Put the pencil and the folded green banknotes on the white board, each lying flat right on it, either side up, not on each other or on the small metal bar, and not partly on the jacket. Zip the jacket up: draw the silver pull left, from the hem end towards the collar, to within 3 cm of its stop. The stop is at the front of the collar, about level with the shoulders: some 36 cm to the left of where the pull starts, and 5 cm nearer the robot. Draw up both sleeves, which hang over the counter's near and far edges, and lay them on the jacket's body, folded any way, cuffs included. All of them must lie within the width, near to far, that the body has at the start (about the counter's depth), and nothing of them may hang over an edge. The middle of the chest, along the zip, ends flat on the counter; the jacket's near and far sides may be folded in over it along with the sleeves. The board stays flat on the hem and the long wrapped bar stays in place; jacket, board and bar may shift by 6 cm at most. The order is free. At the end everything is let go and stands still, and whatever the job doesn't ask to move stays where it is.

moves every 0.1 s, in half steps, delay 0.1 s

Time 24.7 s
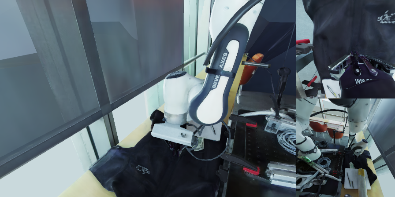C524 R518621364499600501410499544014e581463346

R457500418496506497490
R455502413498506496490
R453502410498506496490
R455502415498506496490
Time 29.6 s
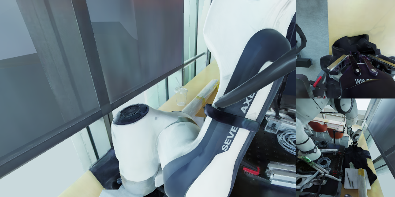C524 R489621306500600499411500546028e571474316

R502498499503498501507
hold
hold
hold
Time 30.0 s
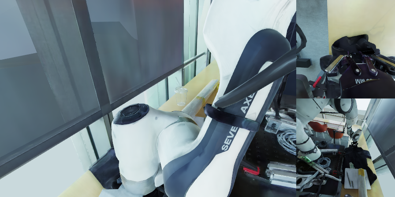C524 R489621307500600499411500546040e571474316

hold
hold
hold
hold
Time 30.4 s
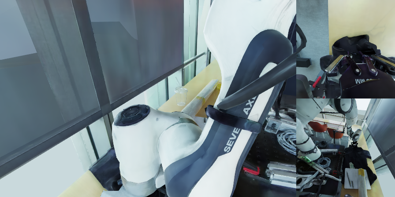C524 R489621306500600500411500545040e571474316

R507454514
R514410524
R534408546
R555420562498498496500
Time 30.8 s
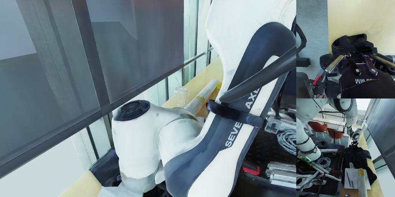C524 R488617308498600501411498546040e572471316

R575444574497496495500
R565468559496496496500
R562482561496494497540
R559490560495494498540
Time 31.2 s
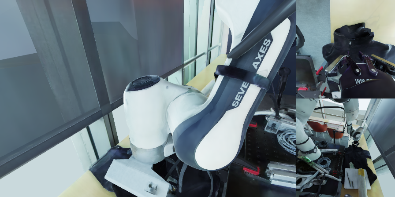C524 R495609318499600502411499546042e577462320

R564494566496492500540
R551492553496494500532
R550490556496494500523
R552488559496492500514
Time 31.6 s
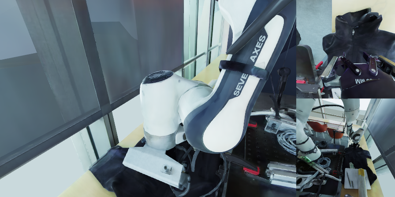C524 R503610327500600502410499545076e579458324

R558488567496492500500
R547488555496494500500
R548488556497494499500
R549488558498494501500
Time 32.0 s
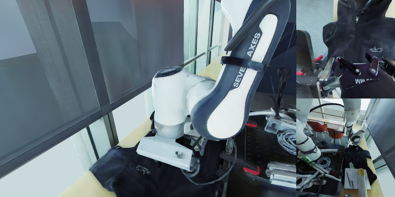C524 R510610337500600501410500543085e582456329

R555488566496492502500
R545488554496494502500
R547488559496494502500
R548488561496492502500
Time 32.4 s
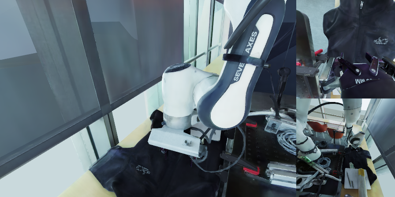C524 R518610346500600501409500542085e584454333

R554490569496492502500
R543490555498492501500
R545488558498494501500
R545488560498492501500
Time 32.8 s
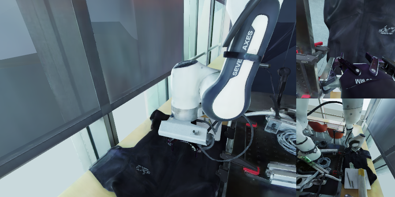C524 R525611355500600501408500540085e587452338

R552490568496492502500
R542490557496492502500
R544490561496492502500
R544490561498492501500
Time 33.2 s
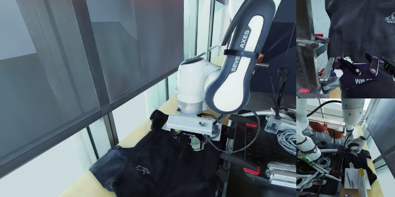C524 R532611365500600501408500539085e590451342

R545490563498492501500
R537490553498492501500
R534490550498494501500
R530490543498494501500
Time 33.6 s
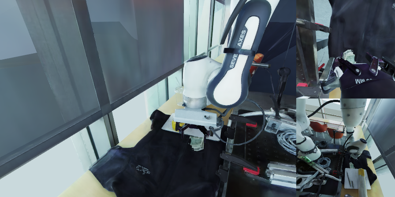C524 R539611373501600501407500537085e592450347

R527490540498494501500
R522490536498492501500
R518490531499494503500
R515490526499494503500
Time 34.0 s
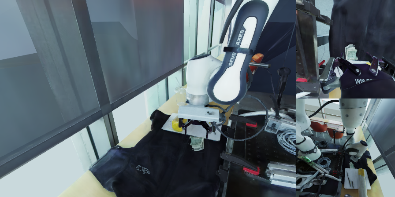C524 R543611379501600501407501537085e594450350

R513490522499494503500
R512490521498494501500
R510490520498494501500
R510490520498494501500
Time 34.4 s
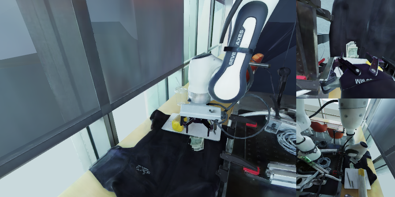C524 R545611381501600501407500536085e595450351

R508490516498494501500
R504490512
R502490508
R500490504
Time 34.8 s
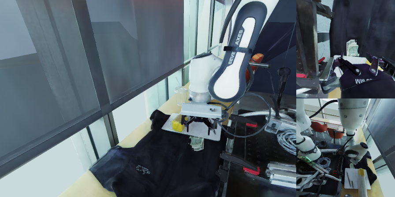C524 R546611383501600501406500535085e596450352

R500490504
R500490504
R500490504
R500492500
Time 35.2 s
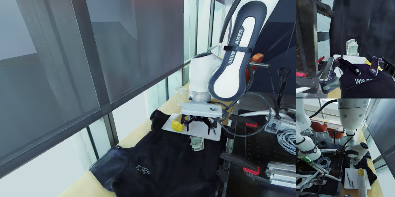C524 R546611384500600501406500534085e596450352

R498496496
R499498494
R500502496
hold
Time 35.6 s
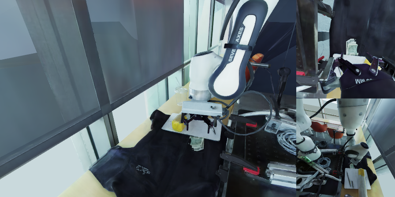C524 R546610384500600500406499533085e597449353

hold
hold
hold
hold
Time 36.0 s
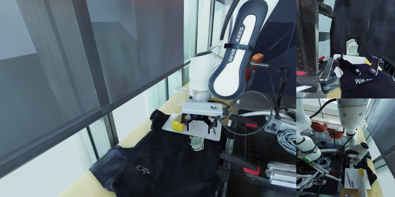C524 R546610384500600500406500533085e597449353

hold
R496526500500502500500
R496546500
R493560499500504500500
R489568501
R485560505502506504500
R483556506502506504500
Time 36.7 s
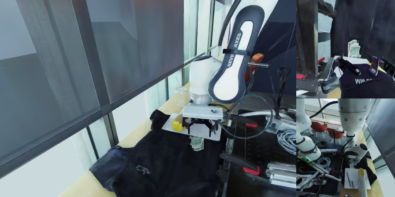C524 R547614383502600499406502533085e595452354

R483550506502506504500
R484544508502506504500
R484542508502506504500
R486540507504504503500
